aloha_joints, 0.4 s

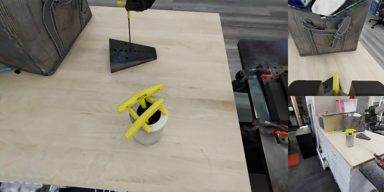R joints -20 120 99 -7 1 1, 558 -210 223, 82 -32 -48, -37 -93 -1, 10. Camera 483 277 574, 3 -46 -89, -100 -7 1
[-0.355, 2.101, 1.722, -0.120, 0.019, 0.015, 0.13]

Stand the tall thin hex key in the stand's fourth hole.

[-0.356, 2.107, 1.731, -0.117, 0.017, 0.011, 0.00]
